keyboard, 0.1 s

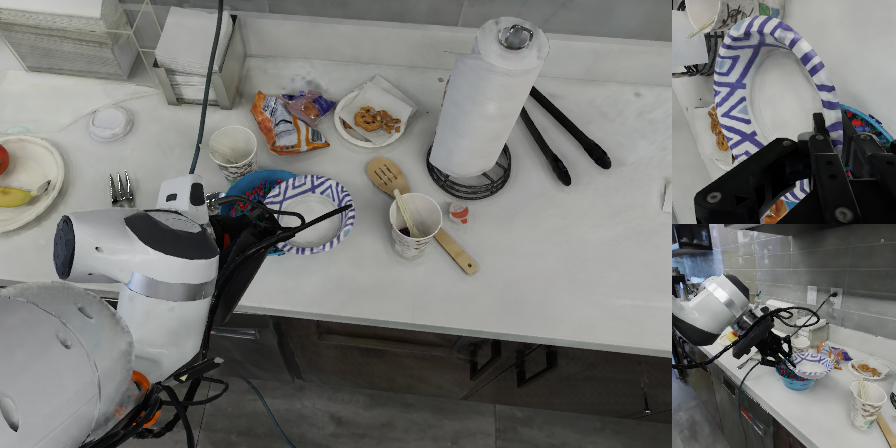R -97 744 357, 58 72 38, -52 69 -51, 12. Camera 873, -1 89 46, 100 1 0

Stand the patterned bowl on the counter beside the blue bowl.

> d7 f3 s7
